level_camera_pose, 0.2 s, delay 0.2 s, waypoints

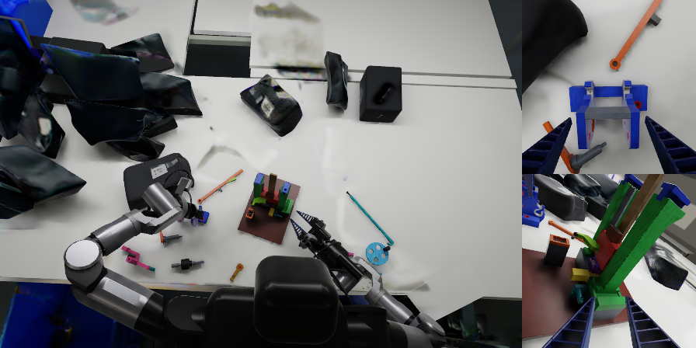R 150 1192 312, -67 15 73, 58 -50 64, 38. L -261 1209 338, 7 96 25, 96 0 -27, 92. Camera 1298, 2 93 38, 100 -2 0
R537798328433515573558450564038 L435802335507596525596500473092

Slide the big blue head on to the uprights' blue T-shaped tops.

R538798328433515572558450564039 L435807336507597525596500474092
